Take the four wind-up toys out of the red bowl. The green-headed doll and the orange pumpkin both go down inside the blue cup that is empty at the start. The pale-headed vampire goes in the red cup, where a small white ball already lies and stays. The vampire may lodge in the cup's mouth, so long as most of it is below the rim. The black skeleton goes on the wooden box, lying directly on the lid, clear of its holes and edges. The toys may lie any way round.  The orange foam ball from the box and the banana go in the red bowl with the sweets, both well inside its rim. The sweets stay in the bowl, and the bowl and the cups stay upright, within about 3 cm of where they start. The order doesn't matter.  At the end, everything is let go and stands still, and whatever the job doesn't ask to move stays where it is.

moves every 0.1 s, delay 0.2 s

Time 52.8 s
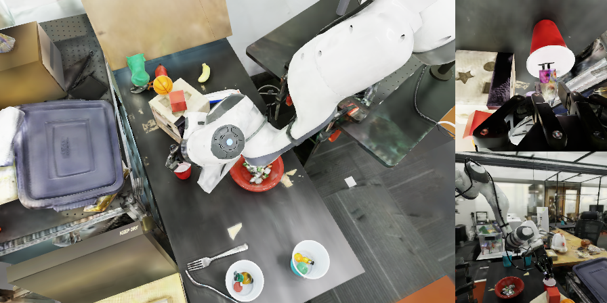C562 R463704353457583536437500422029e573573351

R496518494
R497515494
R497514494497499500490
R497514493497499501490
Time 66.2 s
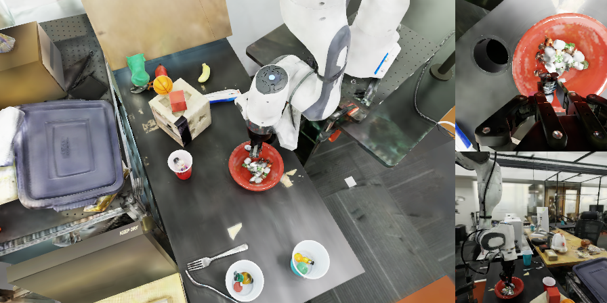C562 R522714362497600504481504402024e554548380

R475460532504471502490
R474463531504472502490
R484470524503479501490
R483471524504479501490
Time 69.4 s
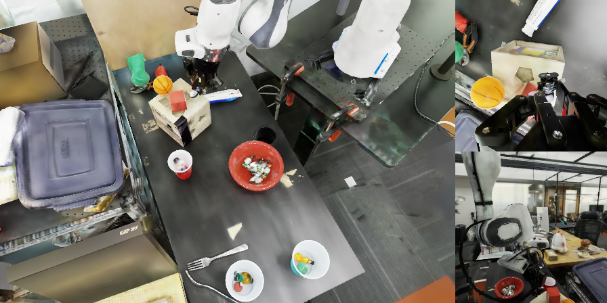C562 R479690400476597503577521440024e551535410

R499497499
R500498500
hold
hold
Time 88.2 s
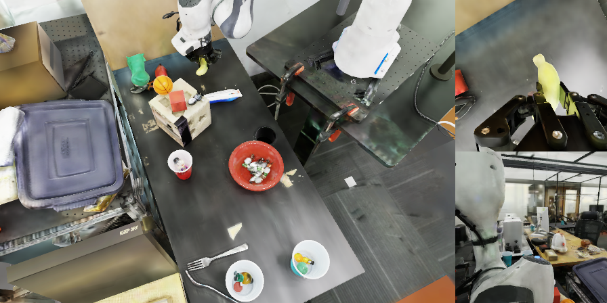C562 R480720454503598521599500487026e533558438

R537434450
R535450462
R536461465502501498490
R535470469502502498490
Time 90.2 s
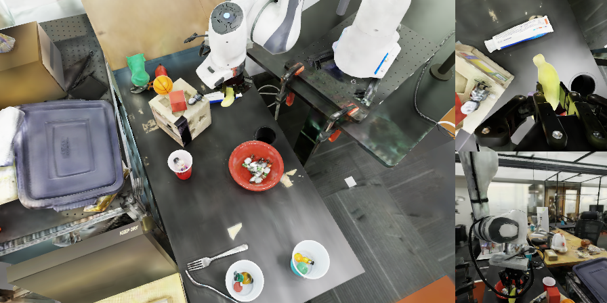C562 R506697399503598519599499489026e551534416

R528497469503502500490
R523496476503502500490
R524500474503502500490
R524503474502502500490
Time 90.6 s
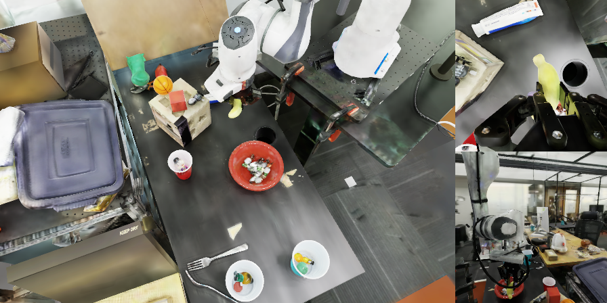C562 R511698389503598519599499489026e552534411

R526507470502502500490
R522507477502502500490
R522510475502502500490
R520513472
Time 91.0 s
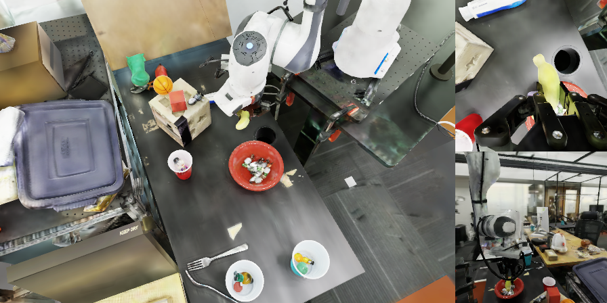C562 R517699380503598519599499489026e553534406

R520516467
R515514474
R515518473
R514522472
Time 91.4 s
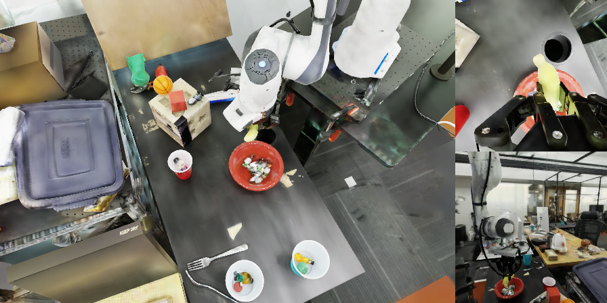C562 R523702370503598519599499489026e552537400

R516526468
R512522475
R511527476
R508532477
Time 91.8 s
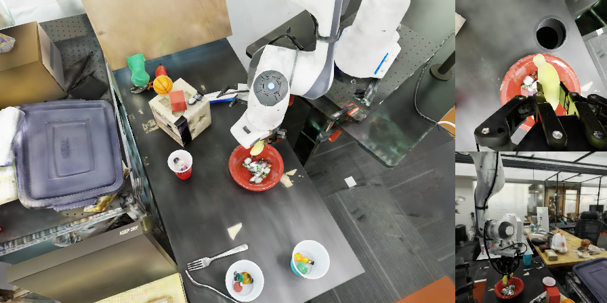C562 R528707362504598520599499489026e551541394

R507536478
R503540484
R500540491
R497536497
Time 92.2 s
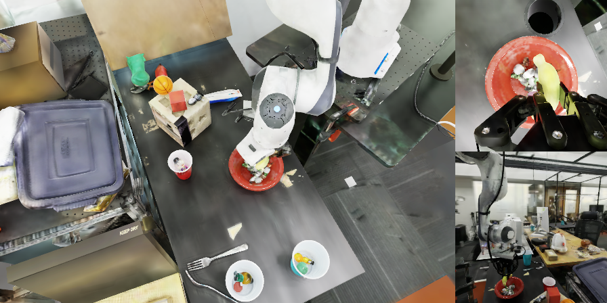C562 R531715354505598520599498488026e548548387

R495531501
R495526502
R495521502
R496516502
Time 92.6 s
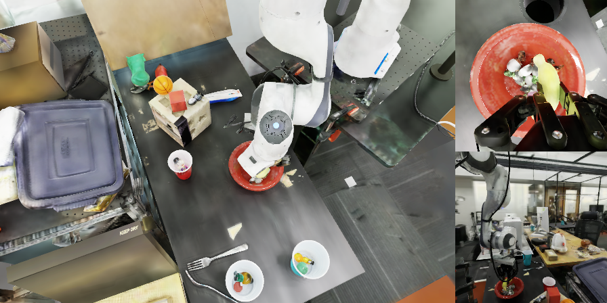C562 R532725352505598520599497488026e545557381

R496513502
R497511502
R497511503
R497509503
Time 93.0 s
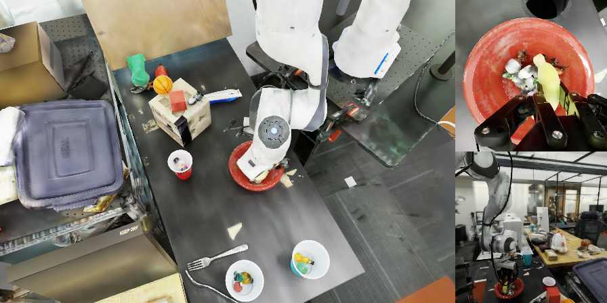C562 R532729352505598520599497487026e544561379

R498507504
R499504505
R499502505
R498501504
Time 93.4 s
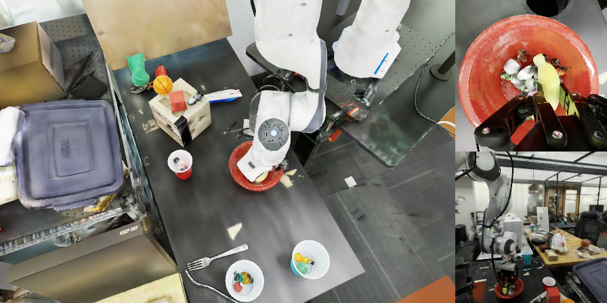C562 R532732352505598520599497487026e544563378

R499501504501500502516
R499501504501500502516
R499501504501500502516
R499500502500500501510
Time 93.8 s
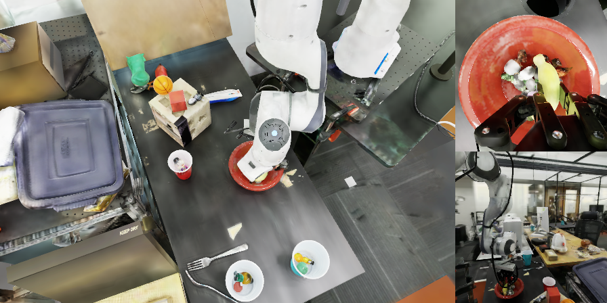C562 R532732352504598521599498488029e544563377

hold
hold
hold
hold
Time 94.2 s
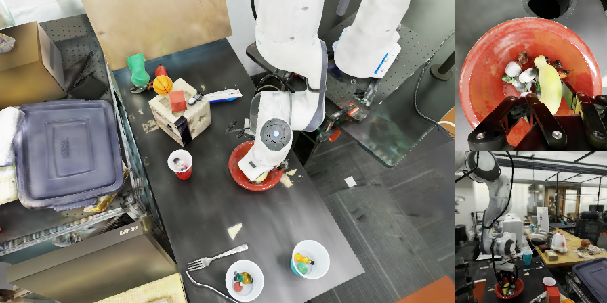C562 R532732353503598521599500488042e544564377

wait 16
R502499500
hold
hold
hold
hold
hold
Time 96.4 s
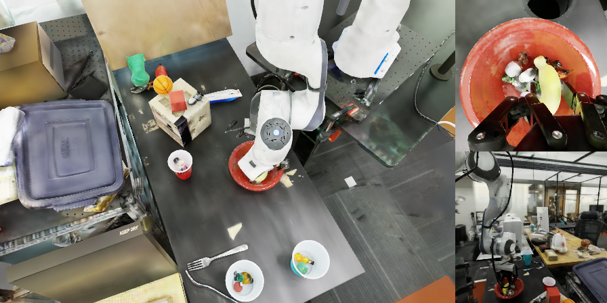C562 R532732353503598521599499487043e544563377

R500489501
R500477501
R496457503500499500540
R491440507500498500540
R477435518500497500537
R466435529499497500528
R462447535499497499519
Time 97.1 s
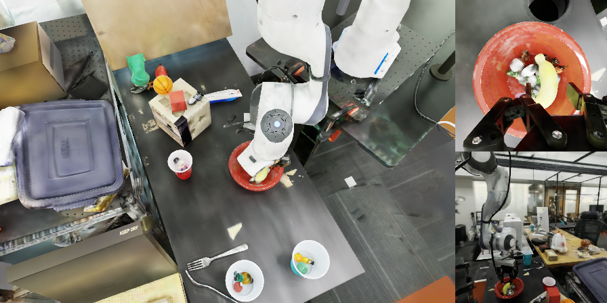C562 R530722352503598519599499488059e545555383

R464459535499497499510
R469468531499497498500
R482480519499498498500
R482483516499497498500
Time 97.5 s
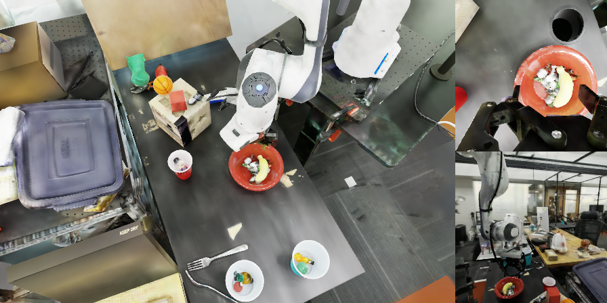C562 R518707361501599516600501492082e548543396

R479483517499497498500
R472480520499497498500
R477484516
R474483517499498499500
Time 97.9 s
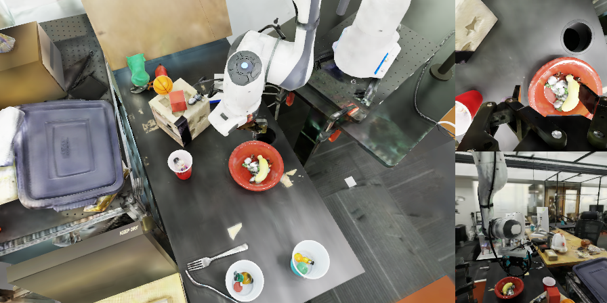C562 R511702368501599514600500494082e548539403

R472484517499498499500
R468482519498497499500
R474486514
R471486515
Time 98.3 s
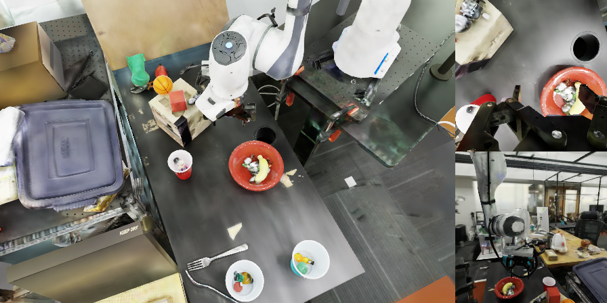C562 R503697374500599512600500497082e549537409

R469486515499498498500
R464485517498497498500
R471488512498498498500
R469488514498498498500
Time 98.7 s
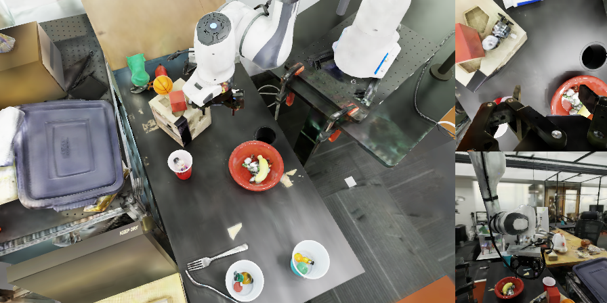C562 R495692381500599511600500499082e550535415

R468489515498497498500
R463487516498497498500
R471490511498498498500
R469490512498498498500
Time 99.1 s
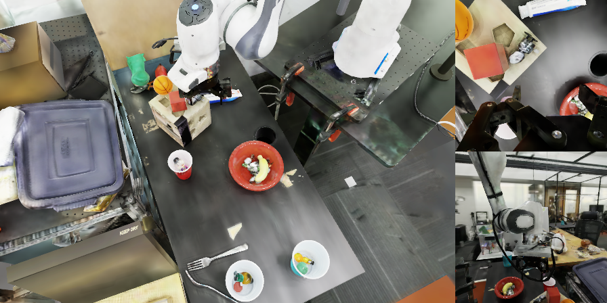C562 R486688387500600509600500501082e550535419

R468491513497497498500
R462490515497497498500
R469494511497498498500
R467496511497498497500
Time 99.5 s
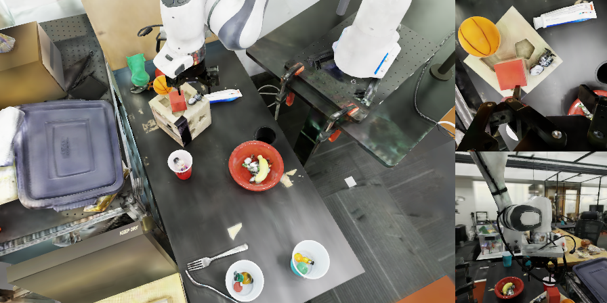C562 R477684394499600508600501504082e549535423

R466498511496498497500
R461499512496497497500
R467502508496498497500
R468505507496498497500
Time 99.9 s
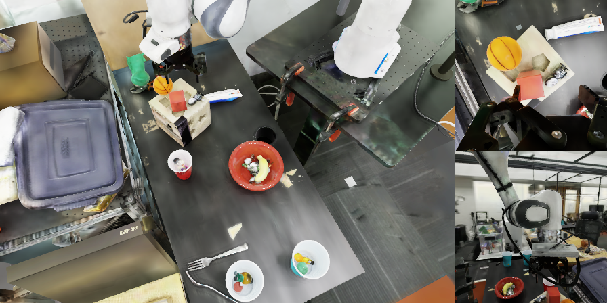C562 R468680401499600507600501506082e549536427

R470507504495498497500
R471508503495498497500
R473508502496498497500
R476508501496499497500
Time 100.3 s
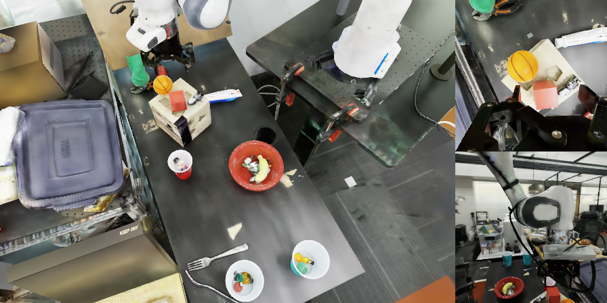C562 R461679407498600505600501508082e547538430

R481509497496499497500
R484510495496499497500
R486512494496499497500
R487513494497499497500
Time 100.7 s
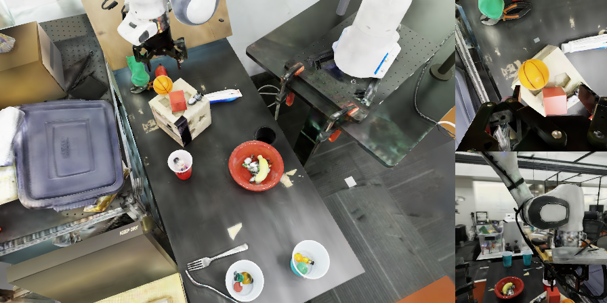C562 R455678410499600504600501509082e545540432

R487514494497499498500
R487514494497499498500
R488513494497500498500
R490512494497500498500
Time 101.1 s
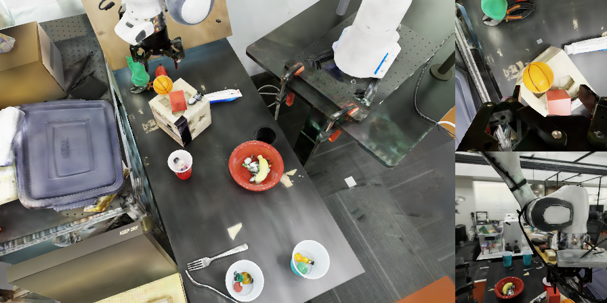C562 R453680411499600503599501510082e543542433

R491510494497500498500
R493509493497500498500
R494509492497500498500
R494508491497500498500
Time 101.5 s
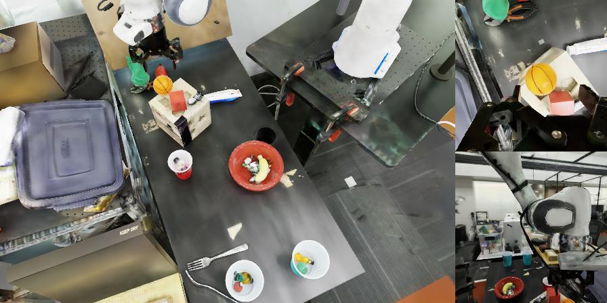C562 R452681412499600503599501510082e542543433

R494508491497500498500
R495508492
R496506494
R498504496
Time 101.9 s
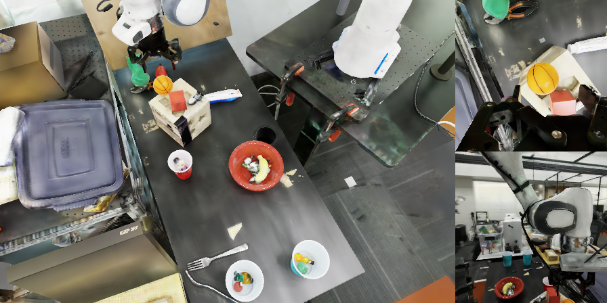C562 R451681411500600501600500510082e541544434

R499501498
hold
R501497500
R501498501
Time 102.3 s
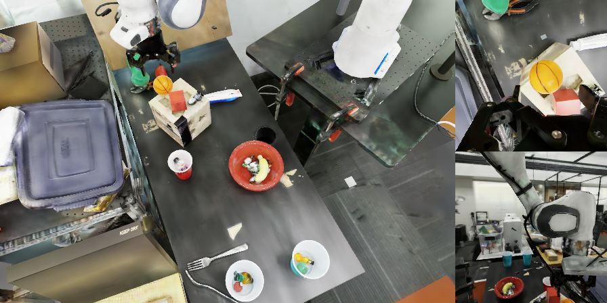C562 R450683410501600500599499510082e540546434

R502498502
R502498502
R502498502
R502498502
R502498502
R502498502
R502498502
R502498502
R502499501
R502499501
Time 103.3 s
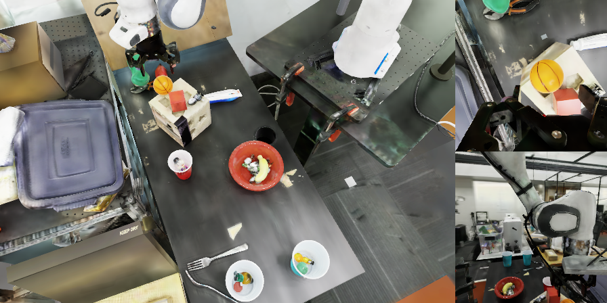C562 R450683410501600500599499510082e540546433

R502500500
hold
hold
hold
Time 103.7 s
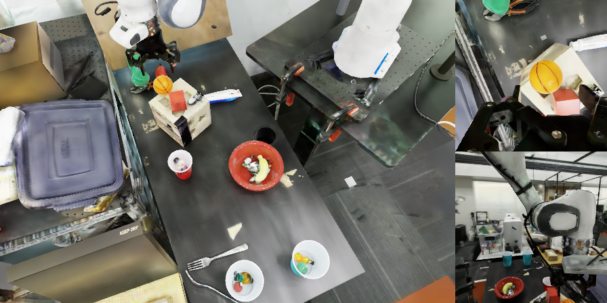C562 R450683410501600500599499510082e540546433

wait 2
R499509500
R498519500
R498529500
R495538498
R494542497
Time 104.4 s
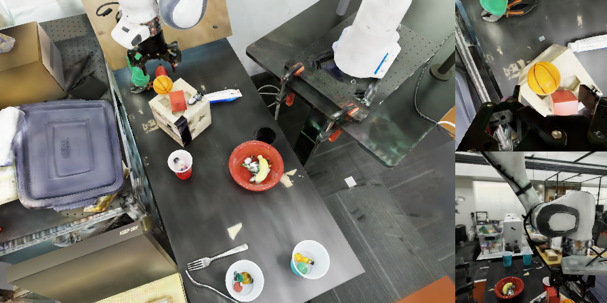C562 R451684411502600501599498510082e540546433

R492541497
R490538497
R489534498
R488524498
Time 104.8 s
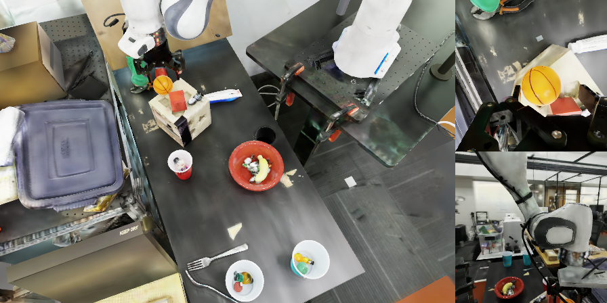C562 R453692411503600500599497510082e537549433

R489515498
R489510498
R489507498
R489507498
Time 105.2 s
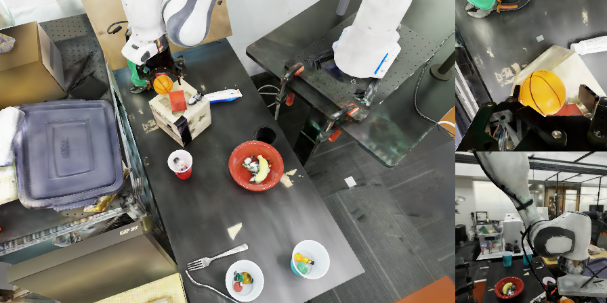C562 R454698411503600500599497511082e534553433

R489508498
R490508498501500502460
R490508498501500502460
R491508497500500502460
R493507498500501501460
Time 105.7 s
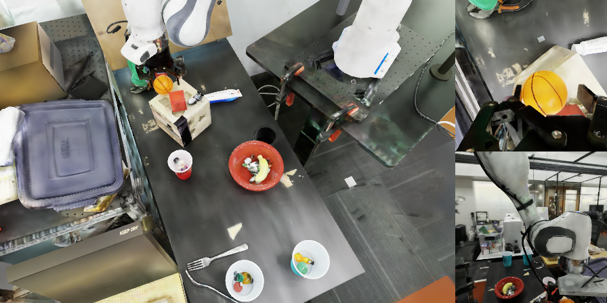C562 R453697411502600500599498511075e534553433

R496505499500501500460
R497503499500500500460
R499503499500500500460
R501502499500500500460
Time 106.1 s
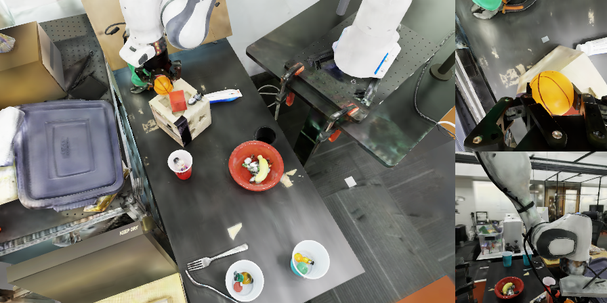C562 R451699410501600501599499510053e533555433

R502501499
R502501499
R502501499
R502501499
R502489499
R502477499
R502458499
R503440500
R505444501
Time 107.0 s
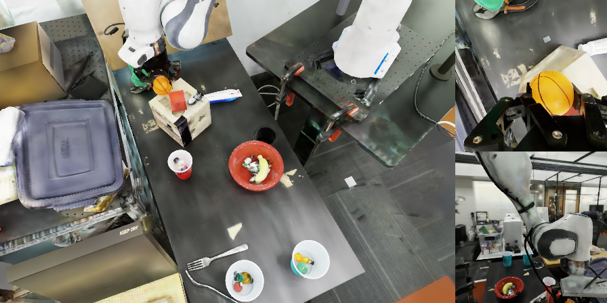C562 R450698410500600501599500510053e533555433

R509455504
R514471504
R516484504499499497490
R516489503498499497490
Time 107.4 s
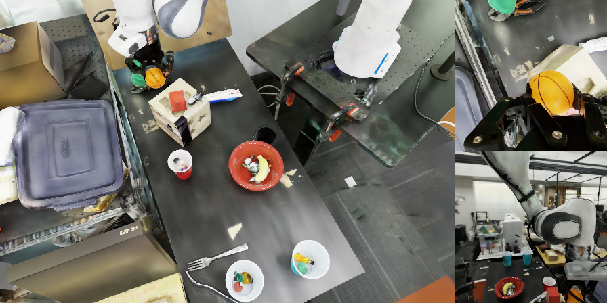C562 R447688409498600502600502510053e537550432

R515489503498499497490
R511487503
R508488503
R504491501
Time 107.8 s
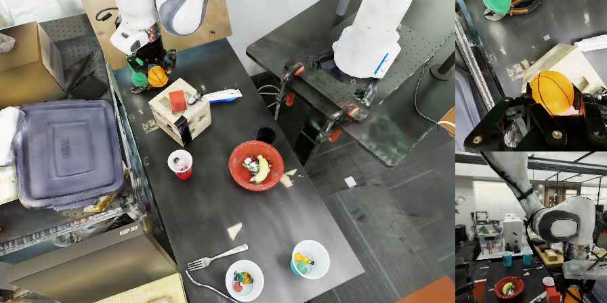C562 R449687410500600501600500509053e538548433

R502496500
hold
R499503499
R498504499
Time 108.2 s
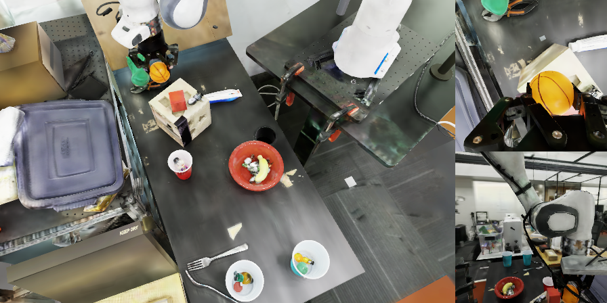C562 R451683410501600500599499511053e540545433

R497503500
R497503500
R497503500
R497503500
R497503500
R497503500
R496503500
R496502500
R496501500
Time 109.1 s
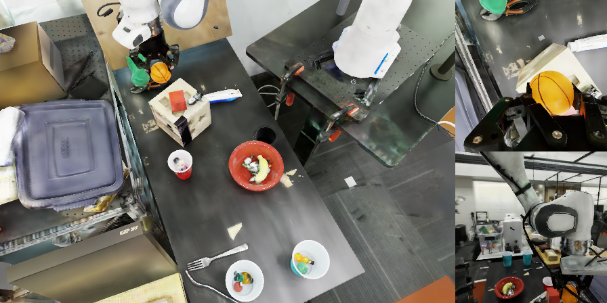C562 R452684410501600500599499511053e540545433

R497500500
R498500500
hold
hold
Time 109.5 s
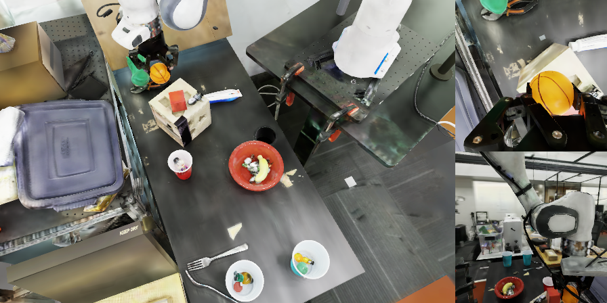C562 R451684410501600500599499511053e540546433

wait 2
R503493497500504500490
R506486494500508500490
R518482486501515500490
R529479478501520500490
R531481480502517500490
R539485479502519500490
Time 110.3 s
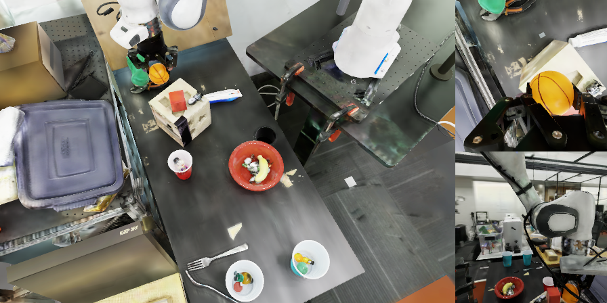C562 R451683408501600499600499503053e540545432

R543489479502521500490
R540492484502519500490
R543495483502520500490
R544497481501522500490
